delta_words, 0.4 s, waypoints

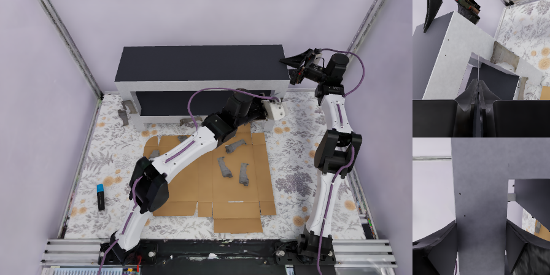R 269 672 727, -81 -1 59, -1 100 0, 50. L 188 671 561, 79 20 58, 30 70 -65, 2. Camera 977, -2 85 52, 100 2 0

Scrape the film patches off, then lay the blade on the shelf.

R left 1 down 4 near 1 ccw 1 close 42 L right 13 down 3 away 6 tipaway 3 ccw 2 tipleft 5 close 2
